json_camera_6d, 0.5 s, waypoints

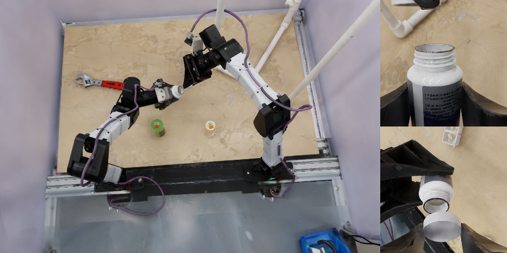R -6 -164 1089, -69 24 69, 62 -31 72, 38. L -63 -132 1148, 91 -25 33, 27 96 -2, 50. Camera 1215, -1 -27 -96
{"right": {"position": [-0.006, -0.164, 1.089], "rotation": [-0.381, -0.922, -0.065, 0.617, -0.306, 0.725], "gripper": 0.038}, "left": {"position": [-0.063, -0.132, 1.148], "rotation": [0.316, -0.108, -0.943, 0.275, 0.961, -0.018], "gripper": 0.050}}

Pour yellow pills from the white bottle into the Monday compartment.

{"right": {"position": [-0.006, -0.164, 1.089], "rotation": [-0.381, -0.922, -0.066, 0.617, -0.307, 0.725], "gripper": 0.000}, "left": {"position": [-0.049, -0.147, 1.139], "rotation": [0.296, -0.119, -0.948, 0.307, 0.952, -0.024], "gripper": 0.009}}
